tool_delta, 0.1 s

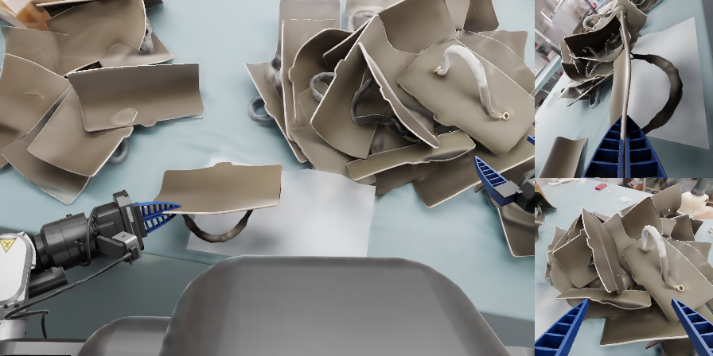R 419 643 209, -30 56 77, 93 0 36, 102. L -187 758 131, 85 36 38, 13 55 -82, 2. Camera 893, 0 97 25, 100 0 0

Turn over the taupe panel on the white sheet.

L499490477505500465498
